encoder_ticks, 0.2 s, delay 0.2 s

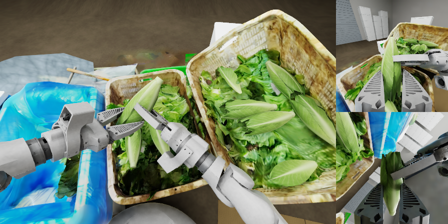R joints -49 -47 -25 -112 -84 9 -9, 586 -18 624, 71 70 0, -40 41 82, 61. L joints 37 46 14 -131 -55 58 -3, 562 21 609, 61 -63 -49, -71 -70 0, 69. Camera 295 -89 1046, 55 -2 -84, -2 -100 1
1488,1516,1759,779,1091,2152,1951,61,2470,2566,2213,553,1421,2708,2019,69

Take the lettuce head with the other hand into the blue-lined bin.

1488,1516,1760,779,1090,2152,1952,58,2447,2561,2240,572,1424,2702,2027,59
